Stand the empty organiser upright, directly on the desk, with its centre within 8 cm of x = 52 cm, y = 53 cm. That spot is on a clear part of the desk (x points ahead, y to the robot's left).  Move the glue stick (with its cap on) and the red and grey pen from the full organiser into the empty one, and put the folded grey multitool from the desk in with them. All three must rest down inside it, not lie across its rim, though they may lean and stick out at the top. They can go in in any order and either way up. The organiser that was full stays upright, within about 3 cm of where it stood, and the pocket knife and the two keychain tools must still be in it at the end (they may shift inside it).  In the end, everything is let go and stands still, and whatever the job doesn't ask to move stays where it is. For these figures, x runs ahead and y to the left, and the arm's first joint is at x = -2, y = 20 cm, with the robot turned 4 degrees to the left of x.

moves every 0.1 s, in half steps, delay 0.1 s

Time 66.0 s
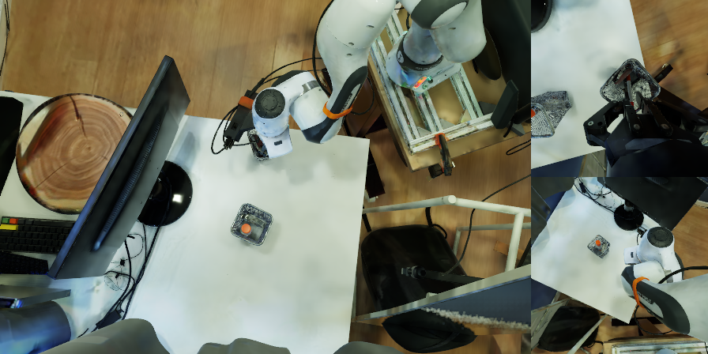C580 R499859337503600500545498590022e562707378

R494520500
R498520502
R498520504
R498516502
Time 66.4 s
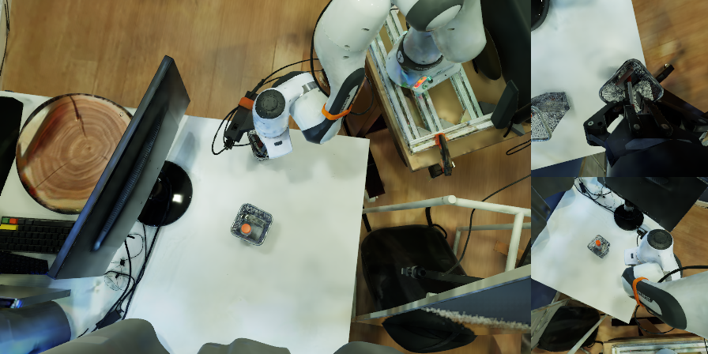C580 R499862338503600500545499590022e560708378

R498510502
R498504500
hold
hold
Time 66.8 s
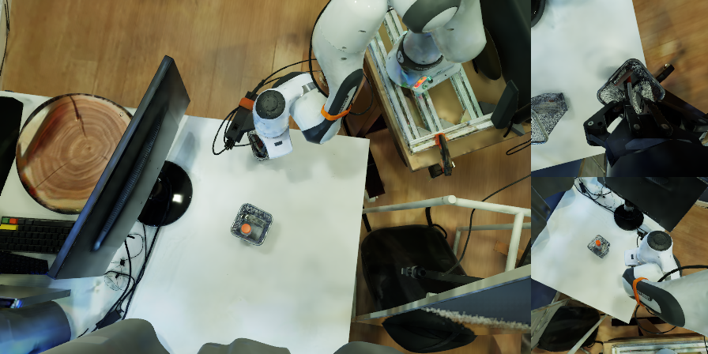C580 R499863338503600500544499590022e559709377

hold
R500500500500498504478
R504502502502500502478
R506502502502502502480
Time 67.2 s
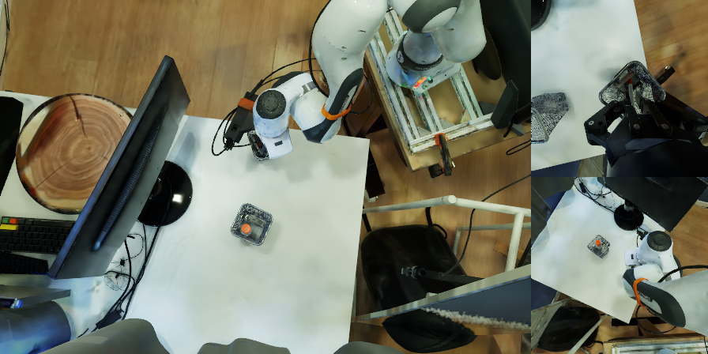C580 R498863338501600500543500590009e559709377

R506502500500502500490
R508502499
R506500502
R504500500
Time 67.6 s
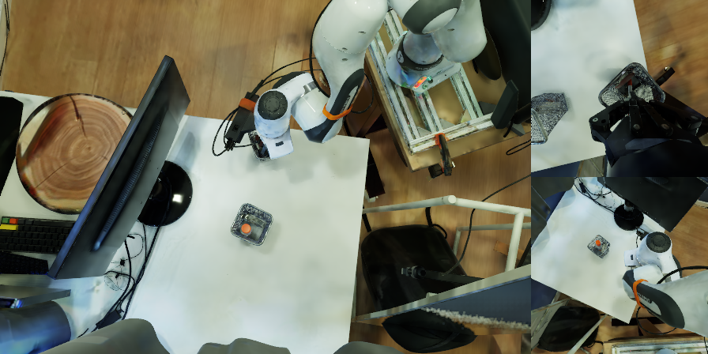C580 R498863338500600500543500590000e559709377

hold
hold
hold
hold
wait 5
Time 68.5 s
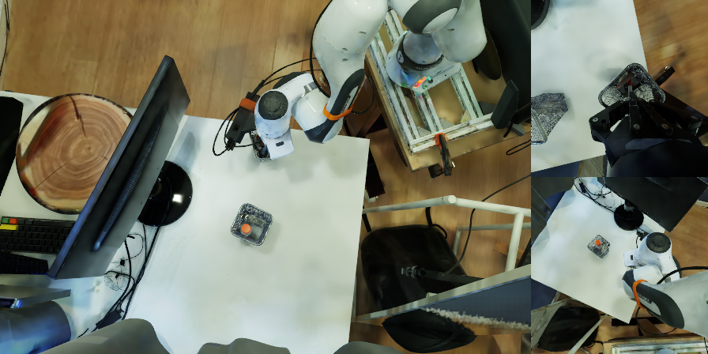C580 R498863337500600500543500590000e559709377

hold
hold
hold
R500498502500500500521
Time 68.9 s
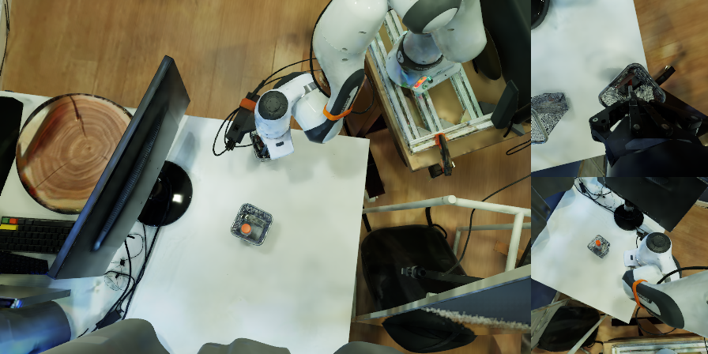C580 R498863337501600500544500590000e559709377

R500498502500500500521
R500498502500500500519
R498498502500500500509
hold
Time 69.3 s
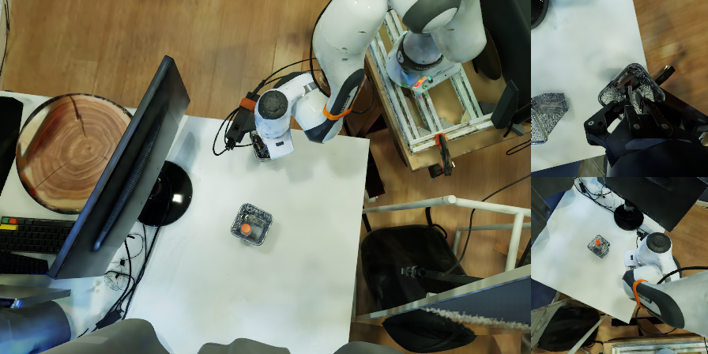C580 R498863338501600500544500590021e559709377

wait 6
R504500498
R506502496502502500500
R509504493
R513506491502504500500
R511506491
R509506493
R507506493
R506504496
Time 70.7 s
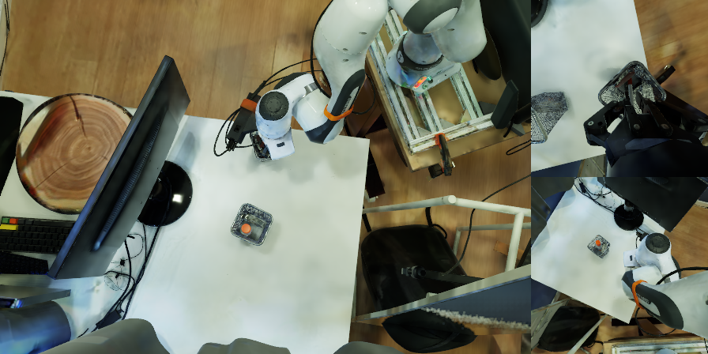C580 R499863337501600500544500590021e559709377

R506504496
R504504496
R502504500500502502479
R498504502500502502479
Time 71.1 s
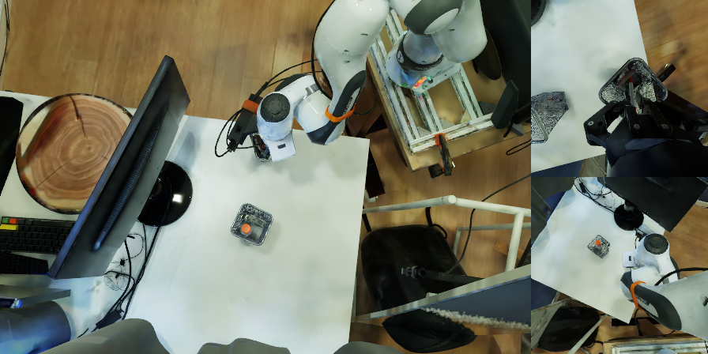C580 R500863336501600500546499589019e559709376

R496504504500500502481
R496502504500500502489
R496502502500500502489
R496502502500500502489
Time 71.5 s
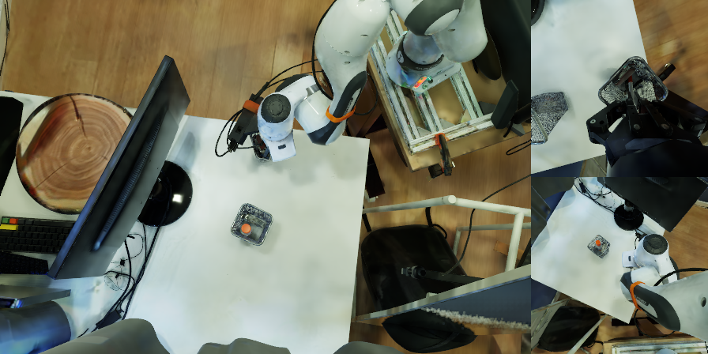C580 R500864336501600501546499589011e560709376

hold
hold
hold
hold
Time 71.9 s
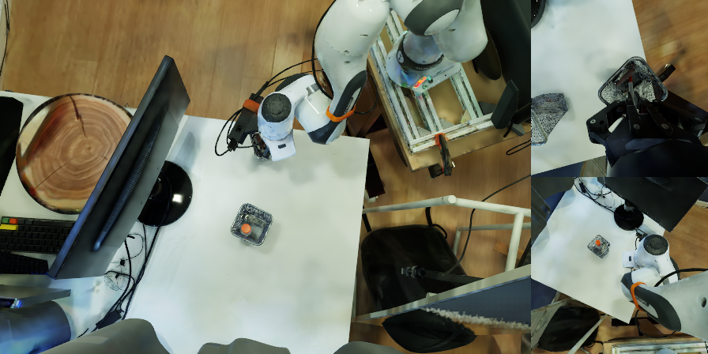C580 R500864337500600501546499589011e559709377

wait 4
R502492500495498490490
R504482500491500483490
R506464500486498471490
R506448500483496463490
R510430495483496469490
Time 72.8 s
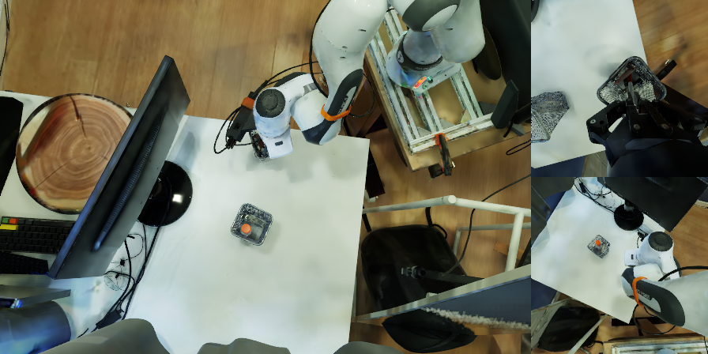C580 R501862337509599496548499588011e559708379

R513418487486496477490
R530406479491494487490
R544396472495494492490
R554390470496494496490
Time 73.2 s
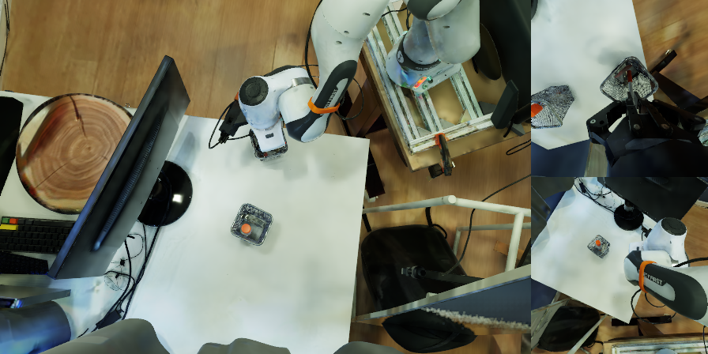C580 R502853335516598492548499588011e564705383

R560386473498494498490
R563382465493496489490
R564378453490498479490
R539404435488498477490
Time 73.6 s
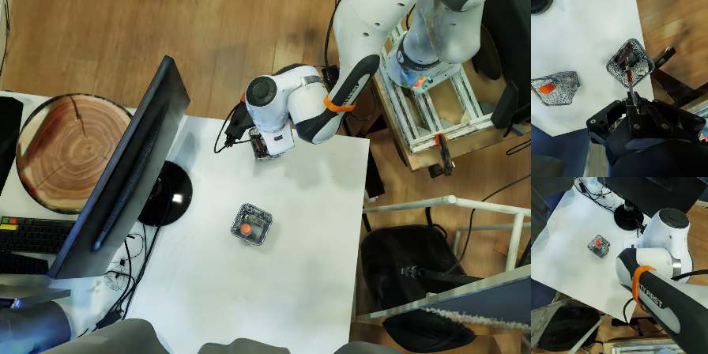C580 R508838330519598491547499588011e574700383

R509432417488494477490
R488458403486494479490
R487478419488494481490
R481490413490496481490
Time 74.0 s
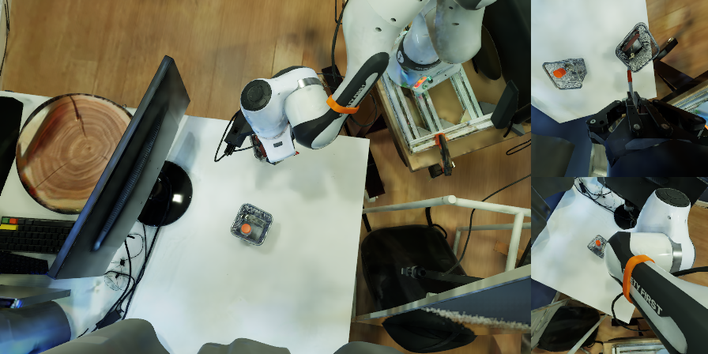C580 R508830320524596488546500589011e575700383

R477494408490498479490
R472492396490498479490
R477490414490498481490
R475488412490496481490
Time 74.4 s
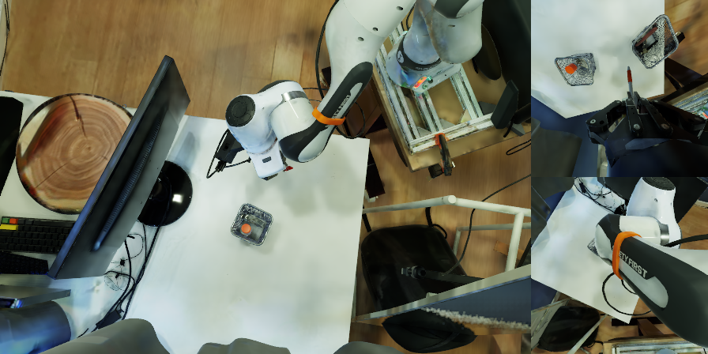C580 R504830309529594485545500589011e567704380

R471488408492496481490
R466484398492496481490
R473486416493496483490
R471486414493496483490
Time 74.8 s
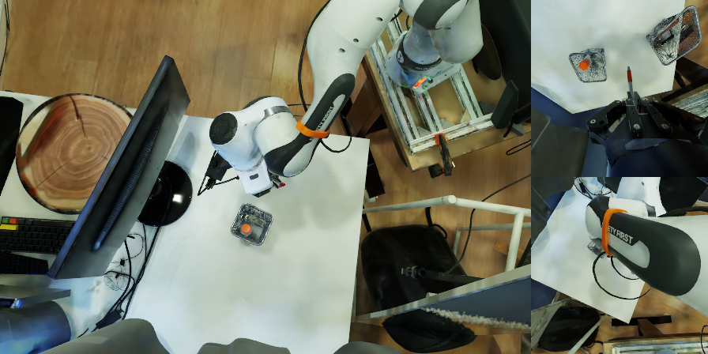C580 R500830298534592482545500589011e559710376

R469486414493494483490
R464484405492494481490
R472484420495494484490
R472486424495496484490
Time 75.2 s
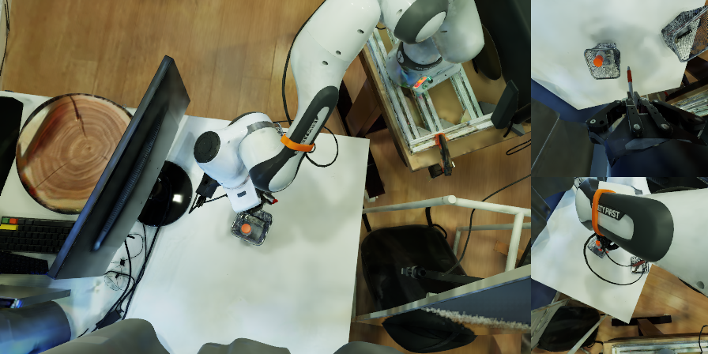C580 R496830287539590481545500589011e551717372

R474486430495496484490
R475484436493496485490
R477482442493494487490
R480482449493494489490
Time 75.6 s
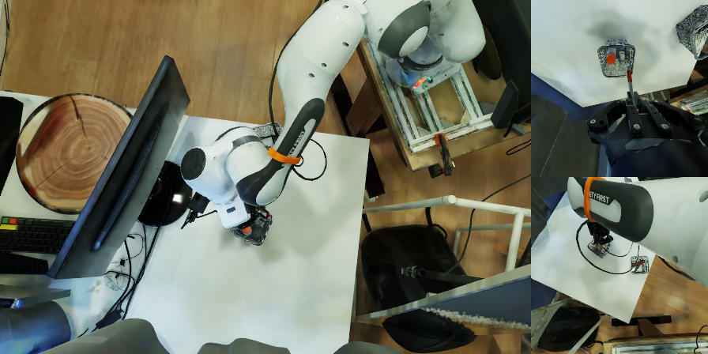C580 R492831279542588480544500590011e546724368

R487480459495496488490
R489480465495496490490
R491480469495496490490
R494478472495496490490
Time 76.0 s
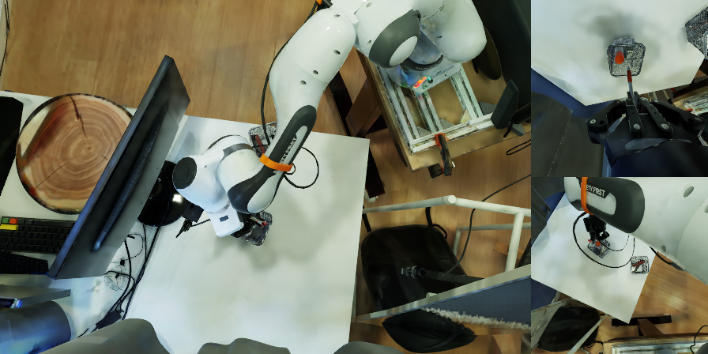C580 R490831275544587479544500590011e543728365

R494478472495494490490
R494478472495494490490
R496478476495496490490
R499480482497496492490
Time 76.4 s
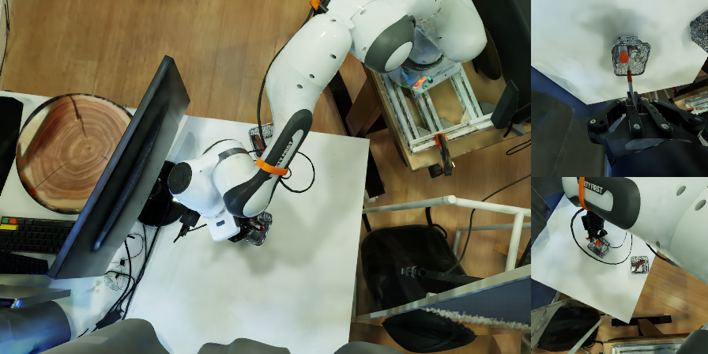C580 R489831272545587478544500590011e541731364

R501480488497496492490
R501478492497496492490
R503478492495496492490
R504478494496496494490
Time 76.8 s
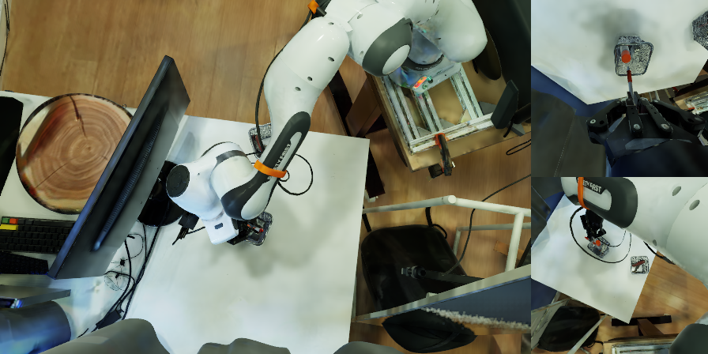C580 R489831271546586479544499590011e541733363

R504480494496496494490
R502486496498496494490
R502492500
R500500500
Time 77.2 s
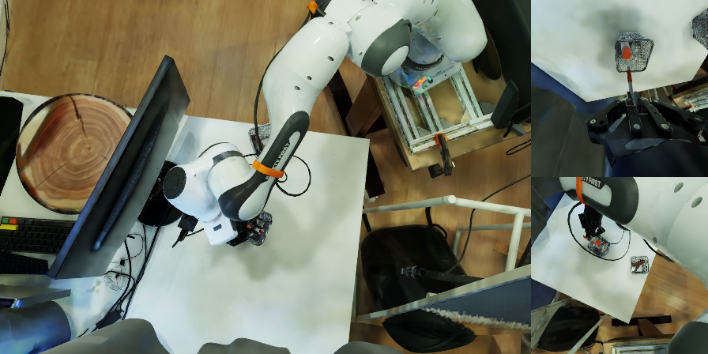C580 R489828270548585479542499591011e540734363

R500502502
hold
hold
hold
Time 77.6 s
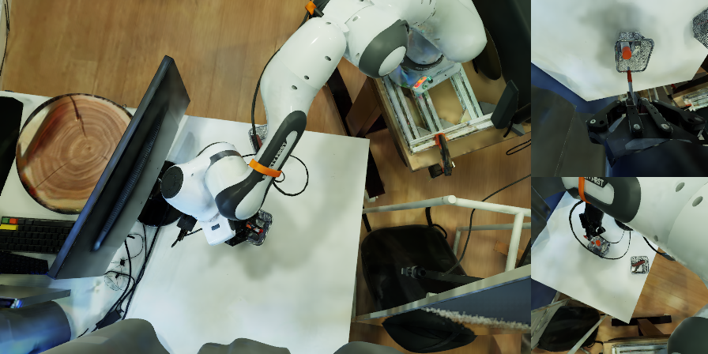C580 R489828270549585478543499590011e540734363

hold
hold
hold
hold
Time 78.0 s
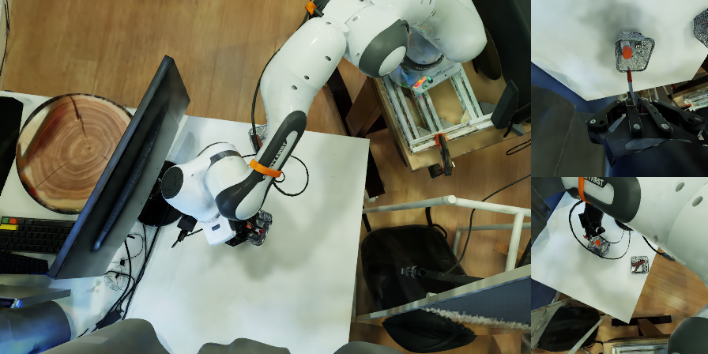C580 R489828270549585478542499591011e540734363

R500514504
R500530506
R500560506500498502490
R500586506
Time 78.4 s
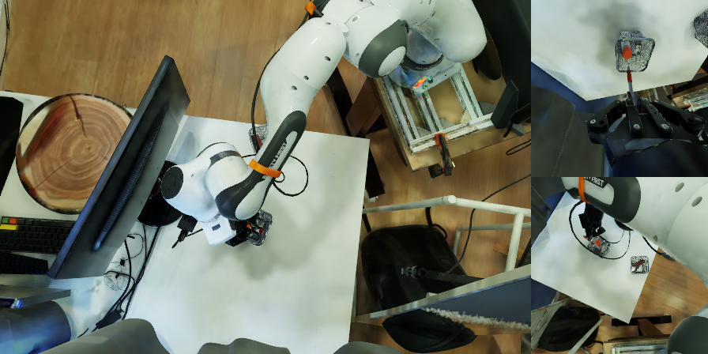C580 R489830270550584479541499591011e539736363

R498582504
R496592502
R494596502
R494580502500502506490
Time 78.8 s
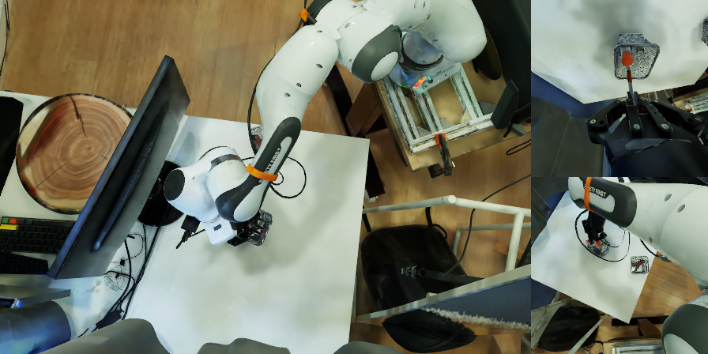C580 R490841271551583478541499591011e537740362

R494584500500502506490
R494588500503500508490
R494576500503500508490
R494564500503500508490
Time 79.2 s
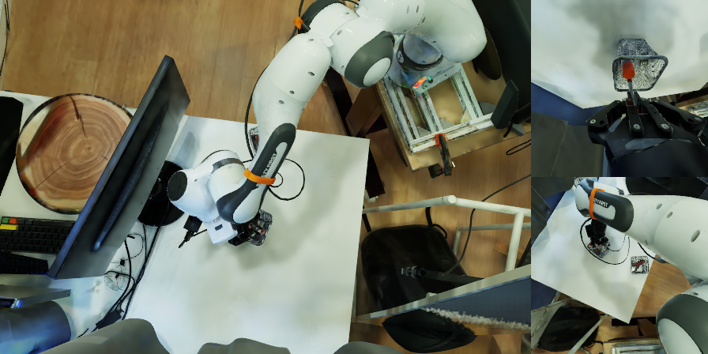C580 R490852272551583478541499591011e535744361

R494548498503500508490
R494538500503500508490
R492528499503500510490
R492522499503500510490
